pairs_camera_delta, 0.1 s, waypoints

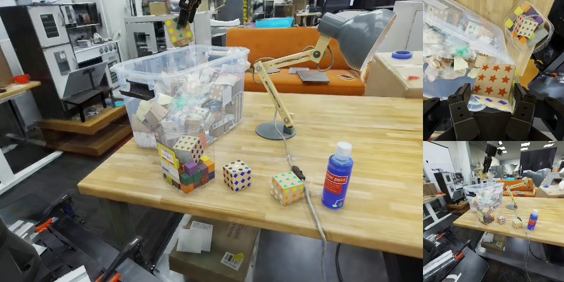R -63 -305 652, -34 75 56, -17 54 -82, 61. Camera 458, -6 -87 -48

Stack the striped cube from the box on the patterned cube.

position x=+6 y=-2 z=-16 rotation rx=+1.4 ry=+2.2 rz=+1.8 grip=-40
